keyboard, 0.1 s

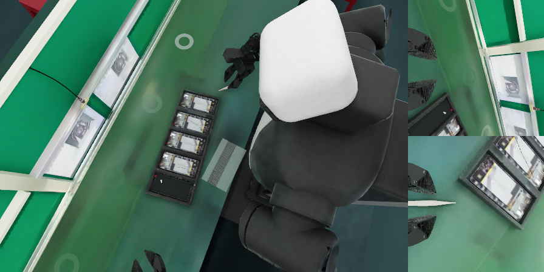R 112 922 505, -40 91 -15, -36 0 93, 33. L -185 716 -180, -58 60 55, 71 3 70, 32. Camera 959, 0 97 26, 100 0 0

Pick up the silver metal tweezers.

R> a1 f1 s1 x7 L> x10
